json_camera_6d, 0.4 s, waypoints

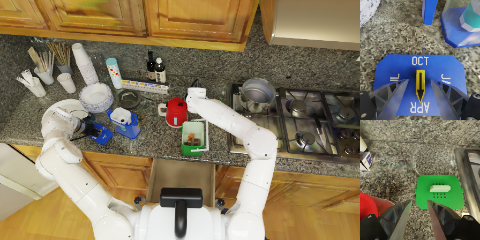R 103 -109 1212, 12 -9 99, 99 6 -11, 23. L -465 66 1251, 23 21 95, 82 49 -31, 35. Camera 1113, 1 -55 -83
{"right": {"position": [0.103, -0.109, 1.212], "rotation": [0.047, -0.995, -0.093, 0.992, 0.058, -0.111], "gripper": 0.023}, "left": {"position": [-0.465, 0.066, 1.251], "rotation": [0.530, -0.846, 0.061, 0.816, 0.488, -0.310], "gripper": 0.035}}

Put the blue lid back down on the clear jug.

{"right": {"position": [0.173, -0.085, 1.294], "rotation": [0.047, -0.996, -0.074, 0.993, 0.055, -0.108], "gripper": 0.023}, "left": {"position": [-0.465, 0.066, 1.251], "rotation": [0.529, -0.846, 0.063, 0.816, 0.488, -0.310], "gripper": 0.035}}
